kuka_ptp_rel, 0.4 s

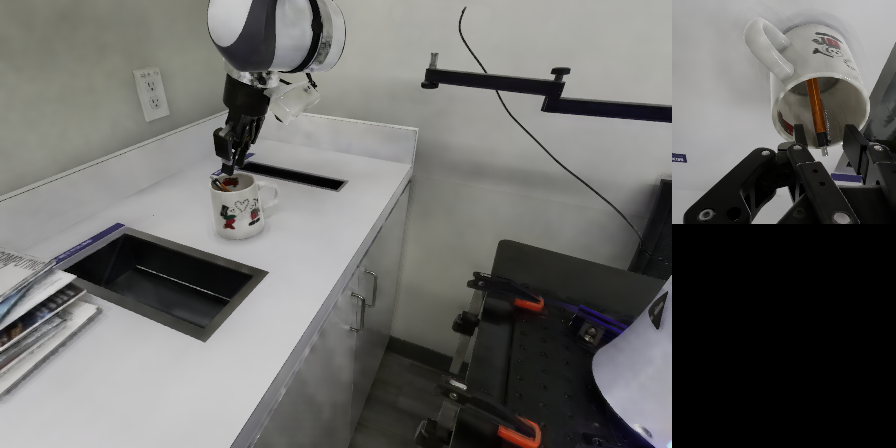R joints -22 27 12 -116 6 162 -29, 673 -108 142, 33 6 -94, -18 98 0, 35. Camera 229 361 410, 37 -76 -54, -90 -44 1

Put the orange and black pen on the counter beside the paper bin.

PTP_REL {A1 -1.85, A2 1.38, A3 1.81, A4 1.01, A5 0.34, A6 -0.40, A7 -4.07}
GRIP(35.5)
